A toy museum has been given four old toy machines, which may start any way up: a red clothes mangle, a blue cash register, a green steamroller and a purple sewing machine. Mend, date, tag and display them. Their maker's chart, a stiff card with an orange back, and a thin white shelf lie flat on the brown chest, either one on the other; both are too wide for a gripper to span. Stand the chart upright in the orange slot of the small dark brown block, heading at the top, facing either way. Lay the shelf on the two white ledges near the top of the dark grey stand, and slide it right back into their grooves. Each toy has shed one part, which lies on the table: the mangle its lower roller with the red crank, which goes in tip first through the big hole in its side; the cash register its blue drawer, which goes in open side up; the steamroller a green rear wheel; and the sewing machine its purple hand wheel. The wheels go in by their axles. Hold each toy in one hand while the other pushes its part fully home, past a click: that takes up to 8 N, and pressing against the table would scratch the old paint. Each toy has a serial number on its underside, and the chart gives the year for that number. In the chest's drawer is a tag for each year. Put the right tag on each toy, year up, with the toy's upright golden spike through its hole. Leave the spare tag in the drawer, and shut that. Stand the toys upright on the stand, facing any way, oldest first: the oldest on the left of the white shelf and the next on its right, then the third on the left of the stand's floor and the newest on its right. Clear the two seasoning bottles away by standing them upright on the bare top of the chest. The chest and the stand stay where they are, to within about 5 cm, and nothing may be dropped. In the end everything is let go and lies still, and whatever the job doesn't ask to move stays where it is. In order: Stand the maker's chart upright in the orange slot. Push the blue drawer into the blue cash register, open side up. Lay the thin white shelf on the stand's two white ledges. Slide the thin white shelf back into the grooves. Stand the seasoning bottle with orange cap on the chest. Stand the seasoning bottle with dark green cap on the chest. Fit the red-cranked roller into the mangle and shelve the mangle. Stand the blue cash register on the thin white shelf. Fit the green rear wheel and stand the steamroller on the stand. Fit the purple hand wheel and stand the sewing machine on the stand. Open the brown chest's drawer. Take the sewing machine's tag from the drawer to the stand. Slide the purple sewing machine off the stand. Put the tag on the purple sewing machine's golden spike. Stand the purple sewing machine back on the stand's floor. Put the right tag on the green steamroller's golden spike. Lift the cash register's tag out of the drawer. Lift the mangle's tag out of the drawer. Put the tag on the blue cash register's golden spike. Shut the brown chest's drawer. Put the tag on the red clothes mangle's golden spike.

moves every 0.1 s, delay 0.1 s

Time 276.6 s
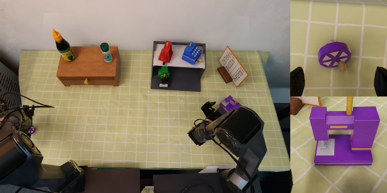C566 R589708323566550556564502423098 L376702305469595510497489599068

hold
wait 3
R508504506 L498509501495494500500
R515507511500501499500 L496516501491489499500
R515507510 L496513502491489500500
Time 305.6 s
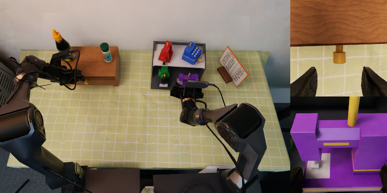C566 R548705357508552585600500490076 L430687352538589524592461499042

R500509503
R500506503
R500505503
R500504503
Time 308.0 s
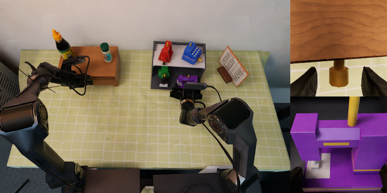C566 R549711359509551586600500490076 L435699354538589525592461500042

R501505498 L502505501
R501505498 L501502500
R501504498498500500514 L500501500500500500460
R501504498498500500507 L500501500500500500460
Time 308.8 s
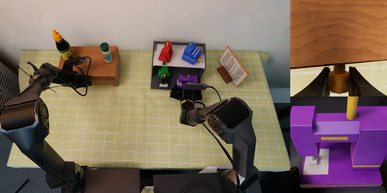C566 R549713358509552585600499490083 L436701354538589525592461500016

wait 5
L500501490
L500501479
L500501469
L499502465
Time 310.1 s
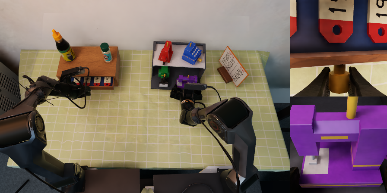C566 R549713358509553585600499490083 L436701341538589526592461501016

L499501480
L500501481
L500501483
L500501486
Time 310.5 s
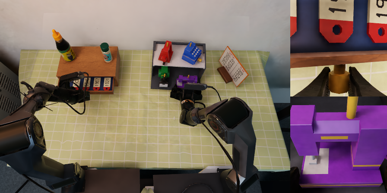C566 R549713358509553585600499490083 L436701336538589526592461501016

L500501487
L500501487
L500501487
L500501487
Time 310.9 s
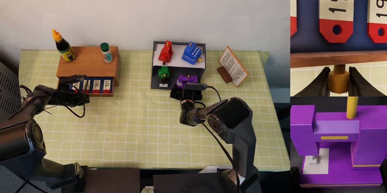C566 R549713358509553585600499490083 L436701333538589526592461501016

L500501490
L500501493
L500501495
L500501495
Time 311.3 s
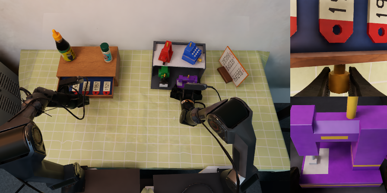C566 R549713358509552585600499490083 L436701331538589526592461501016

L500501496
L500501497
L500501498
hold
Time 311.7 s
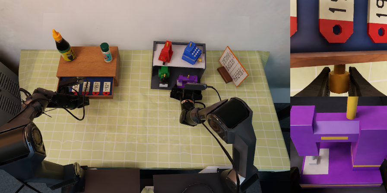C566 R549713358509552585600499490083 L436701331538589526592461501016

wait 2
L500501499499502500520
L500501499499501500520
L500500499500501500516
L500499503
L500498504
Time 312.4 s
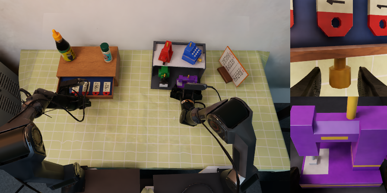C566 R549713358509552585600499490083 L436702329538589524592462497035

L500498504
L500498504
L500498503
L500498503
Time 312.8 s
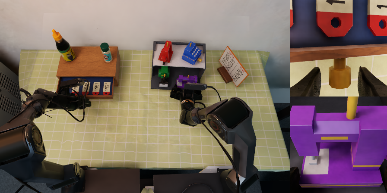C566 R549713358509552585600499490083 L436702329538589524592462498035

L499498503
L499499502
hold
hold
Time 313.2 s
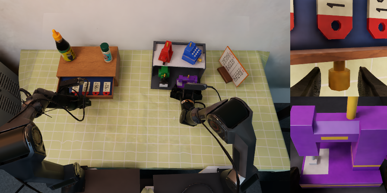C566 R549713358509552585600499490083 L436701330538589525592461499035

hold
R499494490 L496488497
R498489481 L491477494
R499485475498499504500 L490466490503499504500
R499482474496499507500 L491461488507498508500
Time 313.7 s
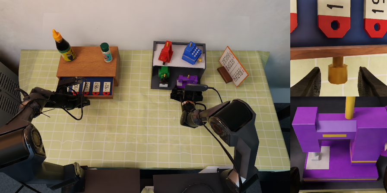C566 R549710355508553585600500491083 L435698329538589525592460499035

R503486482493498513500 L495459486512497511500
R506490489490496516500 L498460484514495513500
R516495491486497517500 L501465481516495514500
R522497489484497516500 L501467481517494514500
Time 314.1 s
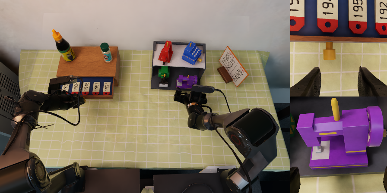C566 R551705350498559581599514492083 L434683326528588538595470498035

R529500485484498511500 L499469481518494515500
R533502481484500506500 L496470481519494515500
R536504480485502501500 L492472481519494516500
R537505479486503499500 L490472482519494516500
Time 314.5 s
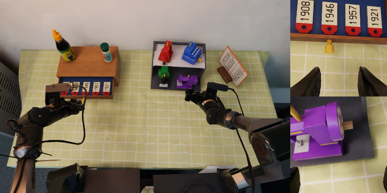C566 R561704345490571570596526488083 L434673319513581557599485499035

R537505478488504498500 L488471484520493515500
R537504478489505497500 L487470485521493513500
R536502476489505496500 L488471488520494511500
R535500475489505496500 L490472490519496509500
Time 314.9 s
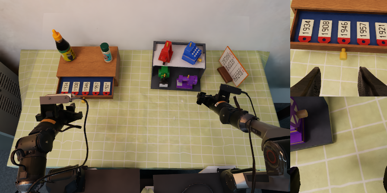C566 R573704338495579561595522480083 L431663313498569573600499504035

R529491476492504496500 L493481495514498506500
R523482478495502496500 L496490498508499503500
R512472483500499495500 L498496500505500502500
R506466487504497495500 L498497501504500502500
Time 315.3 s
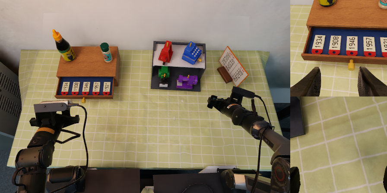C566 R582700331499583556595518475083 L429658311492559580600504507035

R503462489507496495500 L498497501503500502500
R500461490508495495500 L498497501503500502500
R499462487508495496500 L498497501
R498462486508495496500 L499498501
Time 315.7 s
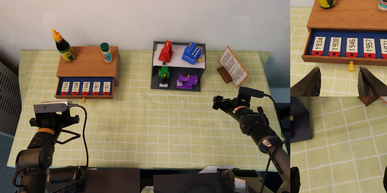C566 R584686327501578563597514481083 L429657311492557582600504507035

R498462484508494495500
R499463483508495495500
R500463481509496494500
R500465481509496494500
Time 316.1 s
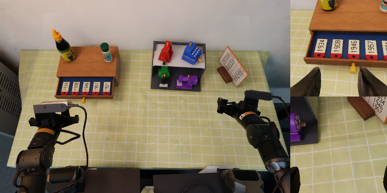C566 R583674322502571571599510488083 L429657312491556582600506507035

R500475487506497496500
R500479488505498496500
R500481489505498496500
R500482489505498497500
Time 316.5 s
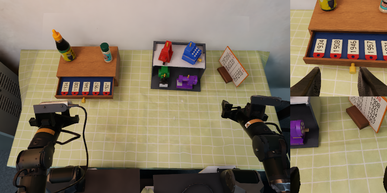C566 R584666316504565576599506490083 L429657312492556582600505507035

R500484491504498497500
R499487494503498498500
R499489496503499498500
R499490496503499499500
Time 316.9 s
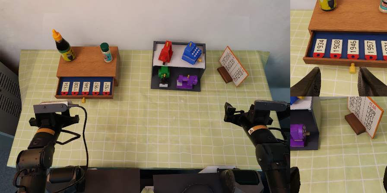C566 R584662313505561579600503492083 L429657312492556582600505507035

R500490495503499499500
R500491495502499498500
R499491495502499498500
R499491496
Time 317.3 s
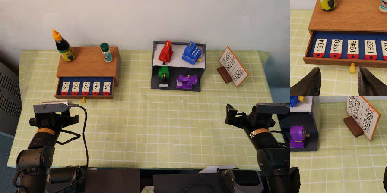C566 R584660311505559581600501493083 L429657312492556582600505507035

R500492498
R499494500
R499495501
R499496501
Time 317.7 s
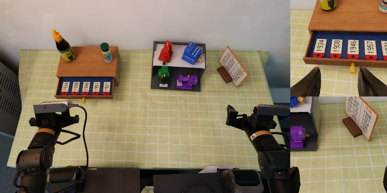C566 R584659310506558581600500492083 L429657312492556582600505507035

R499496502
R499496502
R499496501
R499498501
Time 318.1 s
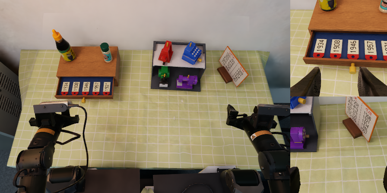C566 R584658310506558581600500492083 L429657312492556582600505507035

hold
hold
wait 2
L504508508497500499506
L509516516494501498506
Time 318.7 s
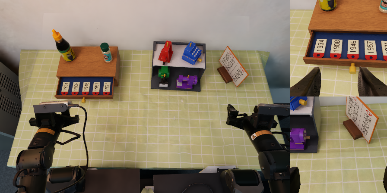C566 R584657310506557582600500493083 L429657312492556582600505506037

L513524525491501498500
L514527528490501498500
L516528529489501498500
L516526530490502498500
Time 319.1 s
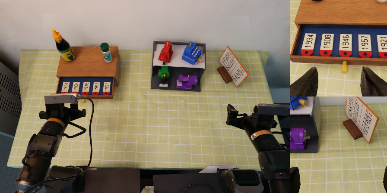C566 R584658310506558582600500493083 L434665319494565576600504504041

L517524531490502497500
L517523532491502497500
L518524531491502497500
L517524529491502497500
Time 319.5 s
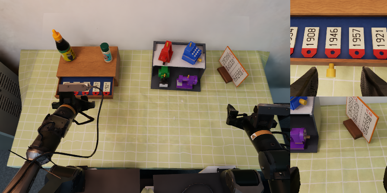C566 R584658310506558582600500493083 L439674328497574567600503501041

L512517521494501497500
L510514519495501498500
L509513518496501498500
L508513517496501499500
